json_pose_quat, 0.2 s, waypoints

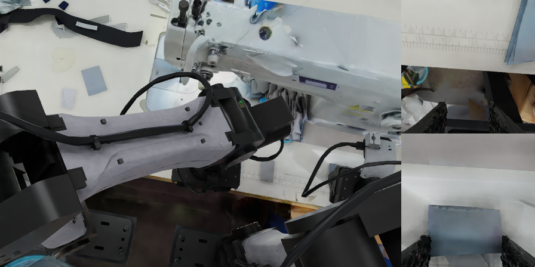R 177 -342 14, 38 1 -93, 3 -100 0, 58. L 118 -60 61, -11 -2 -99, 7 -100 1, 36. Camera -3 -2 708, 30 -7 -95, 17 -98 12
{"right": {"position": [0.177, -0.342, 0.014], "rotation": [0.004, -0.981, -0.017, -0.193], "gripper": 0.058}, "left": {"position": [0.118, -0.060, 0.061], "rotation": [0.009, 0.998, 0.035, -0.057], "gripper": 0.036}}

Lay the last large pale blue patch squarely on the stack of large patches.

{"right": {"gripper": 0.055}, "left": {"position": [0.115, -0.026, 0.072], "rotation": [0.009, 0.998, 0.021, -0.051], "gripper": 0.038}}
